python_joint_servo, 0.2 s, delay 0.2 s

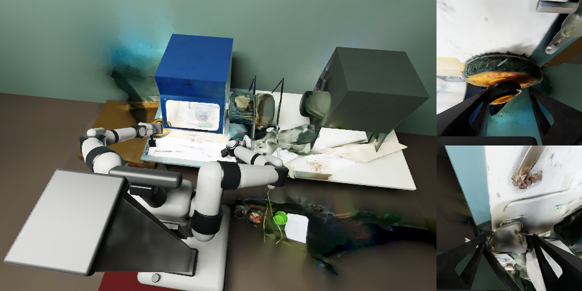R joints -43 52 -72 -103 -40 41 -70, 413 -276 39, 5 -34 -94, 98 18 -1, 85. L joints -52 42 -80 -68 -83 -4 -22, 551 287 40, 65 9 -76, -14 99 0, 69. Camera -180 -204 1112, 52 7 -85, 13 -99 0
right.servo_j([-0.755, 0.914, -1.252, -1.795, -0.699, 0.722, -1.214])
right.gripper.move(0.085)
left.servo_j([-0.912, 0.738, -1.397, -1.192, -1.445, -0.061, -0.381])
left.gripper.move(0.069)

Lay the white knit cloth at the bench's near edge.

right.servo_j([-0.713, 0.891, -1.230, -1.735, -0.709, 0.685, -1.170])
right.gripper.move(0.045)
left.servo_j([-1.024, 0.891, -1.478, -1.408, -1.359, -0.098, -0.439])
left.gripper.move(0.070)
